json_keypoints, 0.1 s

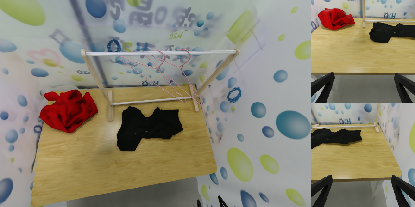R 561 -230 145, 94 -1 -34, -2 -100 -1, 99. L 550 221 134, 93 -2 -36, -1 -100 3, 100. Base. Camera 763 84 794, 39 -18 -90, -12 -98 15
{"right": {"points": [448.1, -229.0, 185.9, 562.1, -170.8, 146.2, 560.1, -289.9, 144.6]}, "left": {"points": [438.0, 223.4, 177.3, 549.2, 161.2, 135.5, 550.5, 280.9, 132.4]}, "base": [0.0, 0.0, 0.000]}

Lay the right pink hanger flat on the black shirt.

{"left": {"points": [438.0, 223.4, 177.3, 549.2, 161.6, 135.4, 550.5, 280.5, 132.3]}, "base": [8.2, 5.6, 0.000]}
